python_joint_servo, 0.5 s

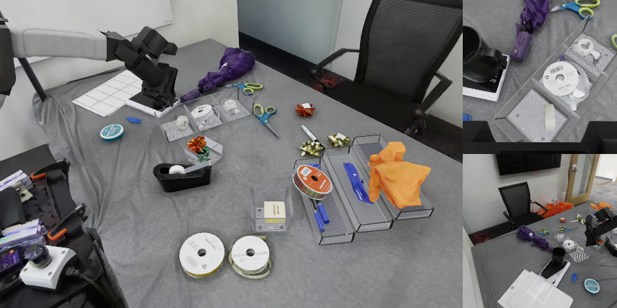R joints 2 130 110 -35 -18 -23, 541 56 130, 53 33 -79, 51 -86 -2, 35. Camera 265 -733 624, 40 63 -67, 81 -58 -6
arm.servo_j([0.037, 2.267, 1.918, -0.619, -0.314, -0.399])
arm.gripper.move(0.035)

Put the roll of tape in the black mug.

arm.servo_j([0.040, 2.435, 2.056, -0.543, -0.322, -0.422])
